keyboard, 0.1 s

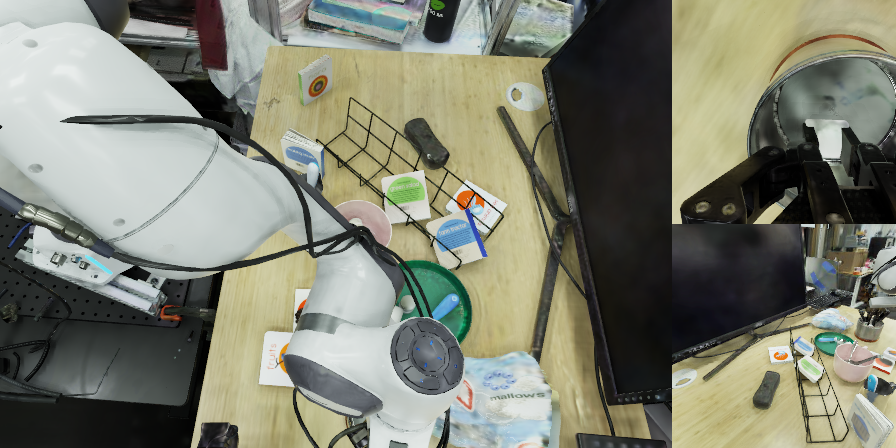R 75 739 32, -3 99 -11, 83 9 55, 22. Camera 797, 0 89 46, 100 0 0

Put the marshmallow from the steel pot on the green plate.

> d3 r16 w9 q2 x22
